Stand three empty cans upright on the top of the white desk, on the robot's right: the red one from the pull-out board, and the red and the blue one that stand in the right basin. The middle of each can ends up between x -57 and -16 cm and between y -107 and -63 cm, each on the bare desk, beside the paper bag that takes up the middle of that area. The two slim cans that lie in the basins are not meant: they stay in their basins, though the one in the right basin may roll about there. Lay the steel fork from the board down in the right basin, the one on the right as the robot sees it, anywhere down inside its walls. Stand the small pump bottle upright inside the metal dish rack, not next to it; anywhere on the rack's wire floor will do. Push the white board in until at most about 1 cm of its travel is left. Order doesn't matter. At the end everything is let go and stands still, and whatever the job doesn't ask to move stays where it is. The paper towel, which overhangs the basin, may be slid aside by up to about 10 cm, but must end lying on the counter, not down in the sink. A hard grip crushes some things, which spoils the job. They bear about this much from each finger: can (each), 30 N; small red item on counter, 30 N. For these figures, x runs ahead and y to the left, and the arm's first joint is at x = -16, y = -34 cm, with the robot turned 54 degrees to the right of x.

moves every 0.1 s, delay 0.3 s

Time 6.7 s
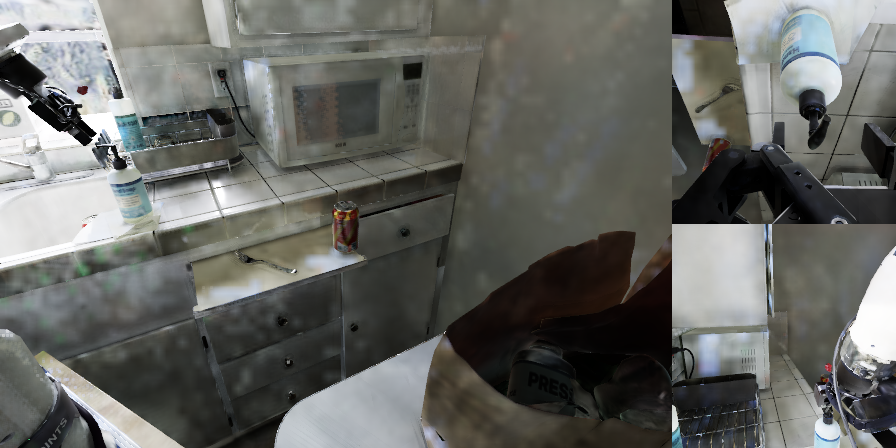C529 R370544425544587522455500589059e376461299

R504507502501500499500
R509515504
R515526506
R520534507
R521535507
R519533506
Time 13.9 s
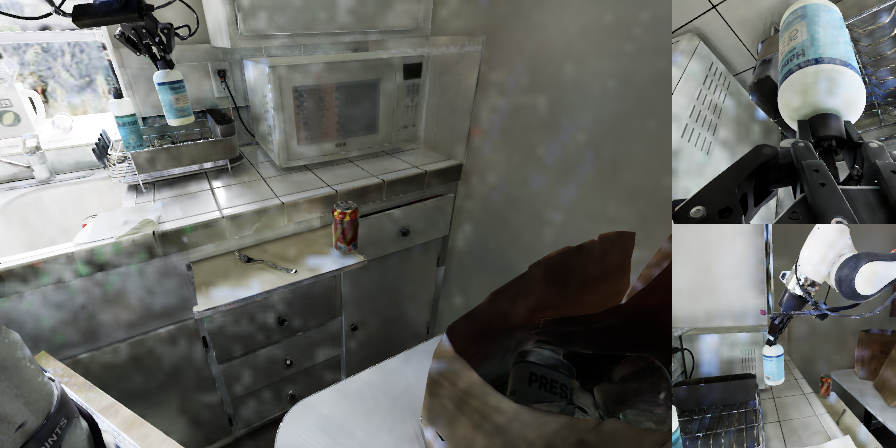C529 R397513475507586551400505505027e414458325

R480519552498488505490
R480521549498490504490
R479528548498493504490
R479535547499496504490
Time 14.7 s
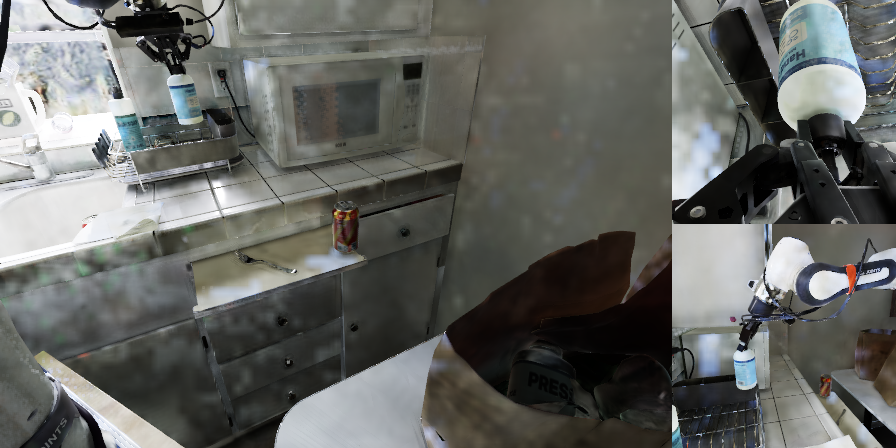C529 R393518498494586550401503483027e424472349

R482546523
R482544520500499503490
R483539517501500503490
R484534513502500503490
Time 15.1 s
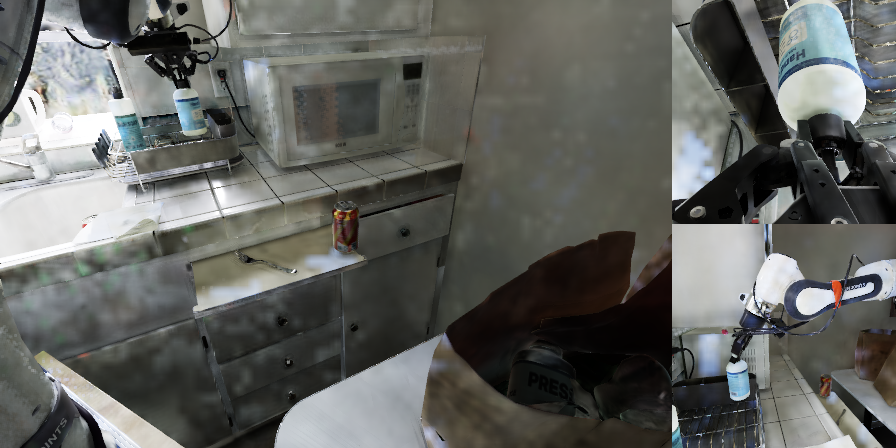C529 R391529505493587548402503482027e424480357

R484529510502500503490
R485526508502501503490
R485524505
R484523504
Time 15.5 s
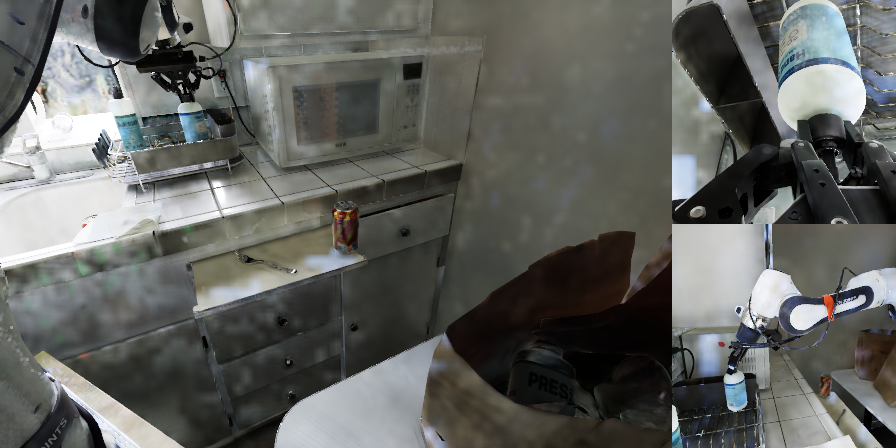C529 R391538508493587548402502481027e424484361

R484524502
R484524502
R484524501
R484522501
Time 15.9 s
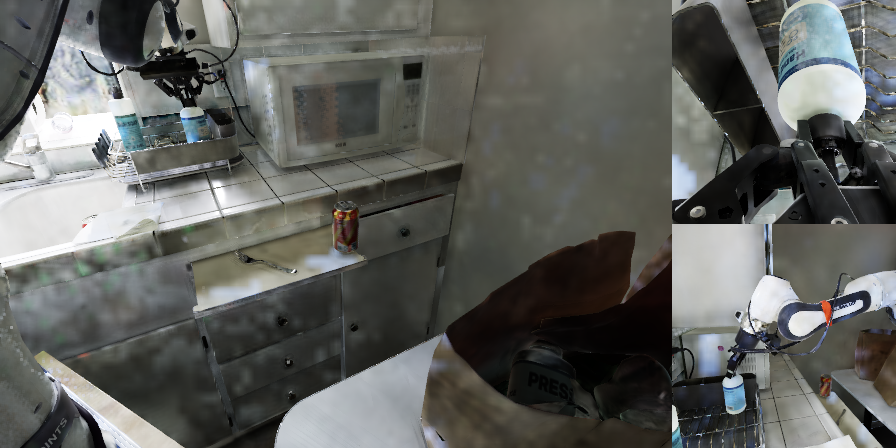C529 R391541509492587548402502481027e424485362

R484519501
R484516501
R484515501
R484514501
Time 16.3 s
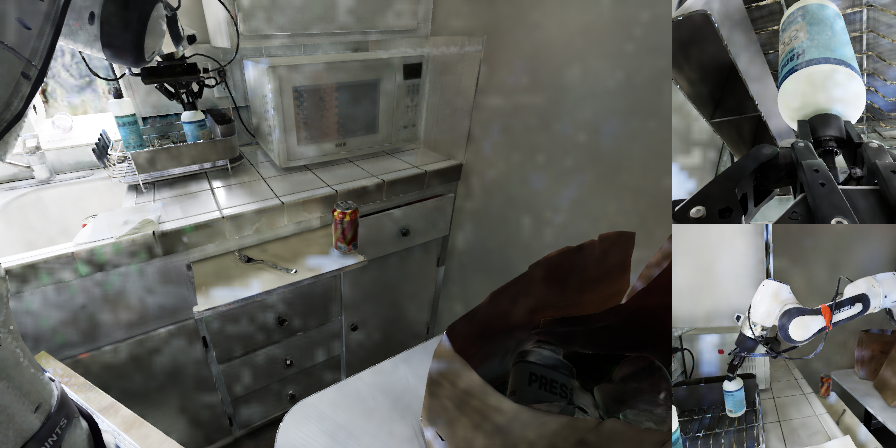C529 R391544509493587548402502481027e424486362

R486513501
R491509501
R497505500
R500505499
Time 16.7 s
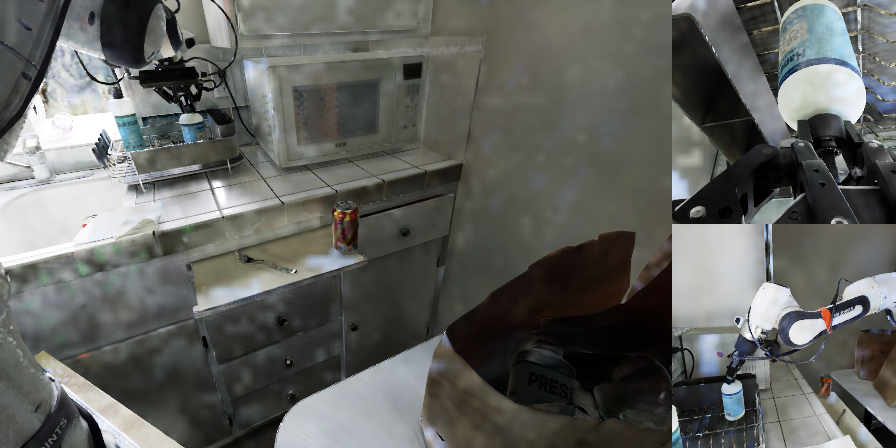C529 R388546510492587549402501482027e424486362

R501505499
R501505499
R501505499
R501505499
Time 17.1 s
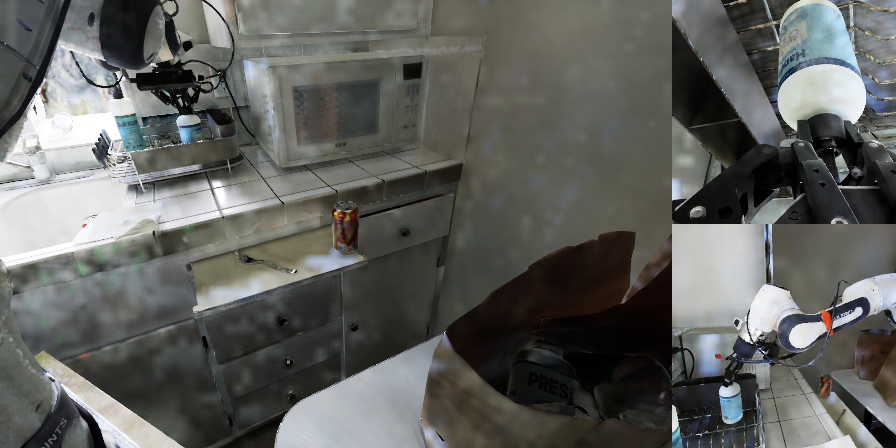C529 R387547510491586550402500482027e423487363

R501505499
R501505499
R501505499
R501505499
R501504499
R501504499499499500533
R501504499499499500533
R501504499499499500533
R500503499499499500525
R499502498499499500517
R499498499499499500508
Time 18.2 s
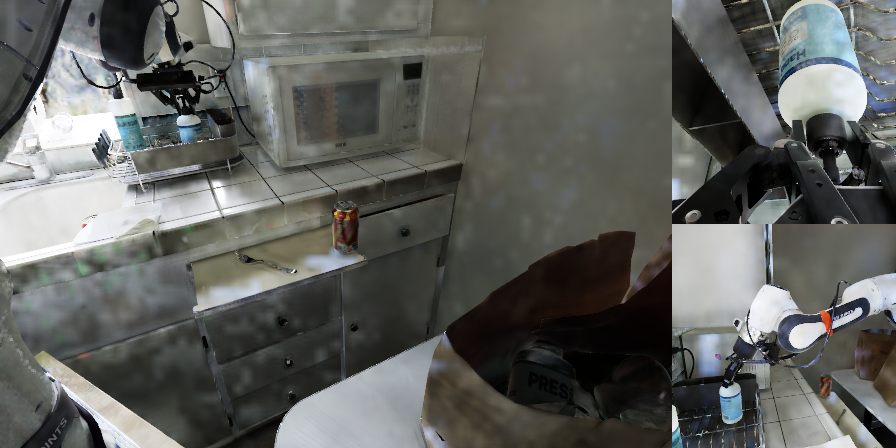C529 R387547510491586550402500482039e423487363

R500494499
R500493499
R500493499
R500493499
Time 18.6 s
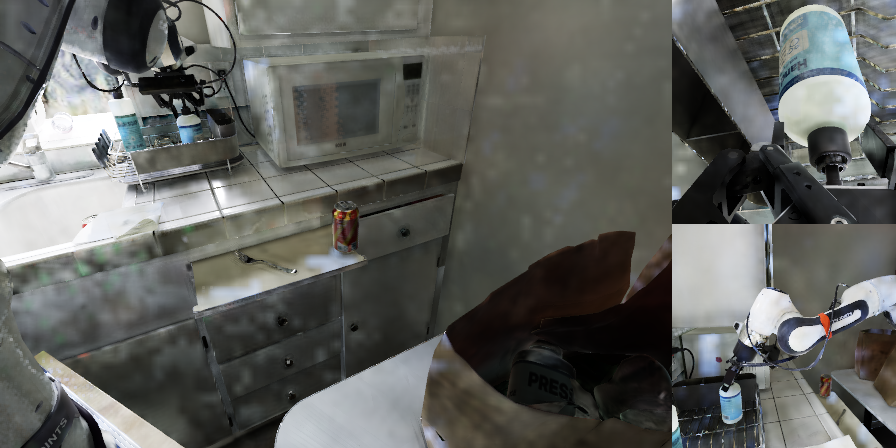C529 R387550510491587549402500482060e423487363

R500494499
R500495498
R500496499
R501482491
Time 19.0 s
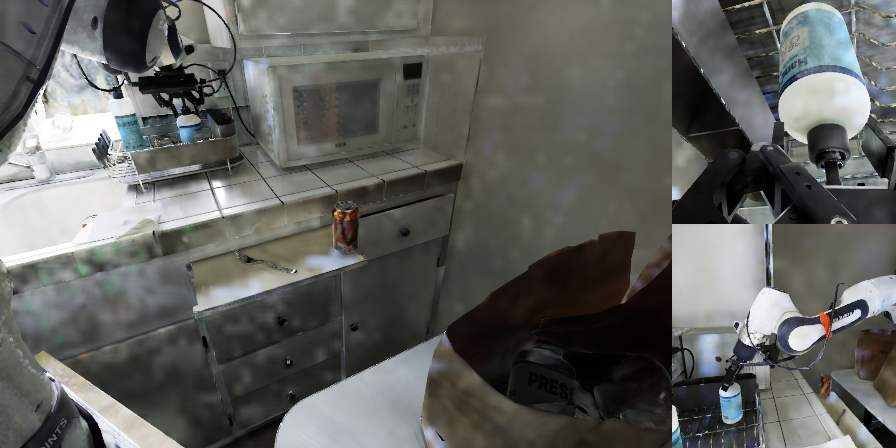C529 R387549510491587549402500481060e423487363

R502469484
R503463478500502500500
R504463473499503499500
R496471465497506498528
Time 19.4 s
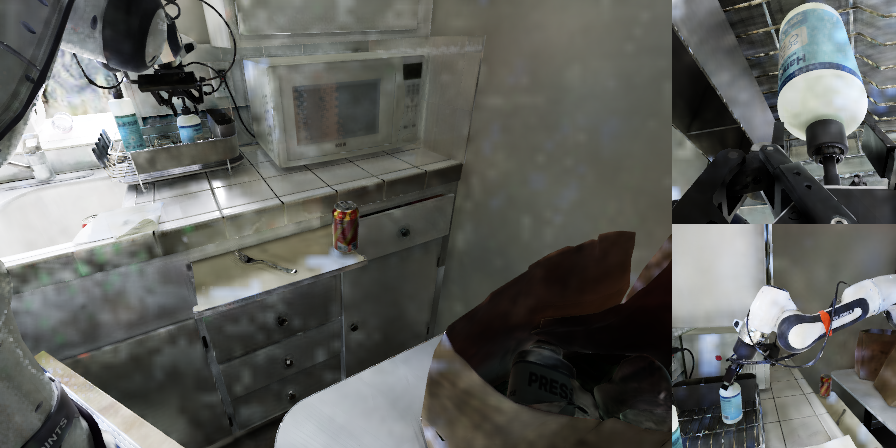C529 R387547510490587549402499481060e423486362

R488477460496508499528
R489488467497508499525
R484495466497509499517
R480500465497511499508
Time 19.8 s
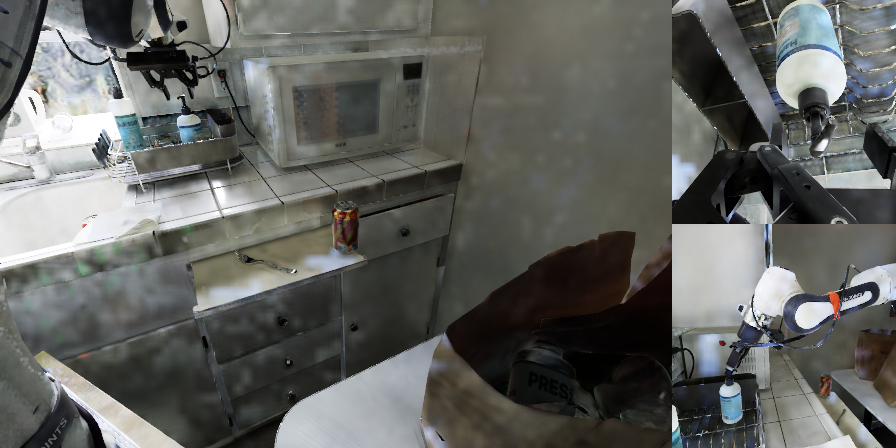C529 R386535504491587548401499483067e423480357

R479502466497511500500
R473505465497512500500
R471506465496512500500
R472507467497512499500
